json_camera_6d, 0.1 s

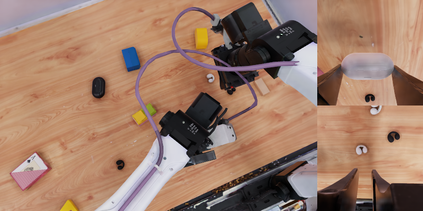R 174 -59 663, -15 3 99, 93 -34 15, 20. L 52 108 691, 19 22 96, 26 93 -26, 68. Camera 755, 0 -26 -96
{"right": {"position": [0.174, -0.059, 0.663], "rotation": [-0.337, -0.941, -0.027, 0.929, -0.337, 0.152], "gripper": 0.020}, "left": {"position": [0.052, 0.108, 0.691], "rotation": [0.947, -0.298, -0.121, 0.259, 0.929, -0.263], "gripper": 0.068}}

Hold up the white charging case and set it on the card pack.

{"right": {"position": [0.174, -0.059, 0.663], "rotation": [-0.337, -0.941, -0.027, 0.929, -0.337, 0.152], "gripper": 0.020}, "left": {"position": [0.060, 0.080, 0.660], "rotation": [0.932, -0.316, -0.175, 0.293, 0.945, -0.145], "gripper": 0.055}}
